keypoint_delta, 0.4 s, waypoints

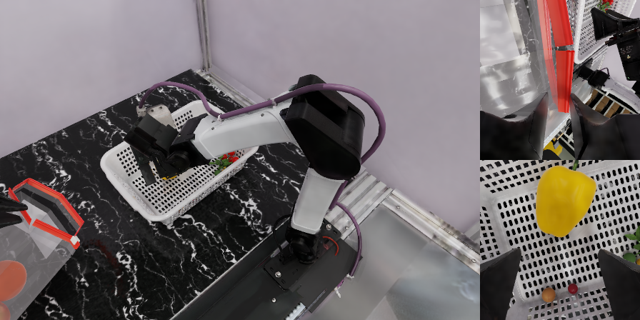R -176 599 481, -33 67 66, 88 -2 47, 87. L -414 492 287, 52 67 53, 46 -74 49, 25. Camera 698, 0 77 64, 100 0 0

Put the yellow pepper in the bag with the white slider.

R472527530498494508513504498 L500500500489518488512481512
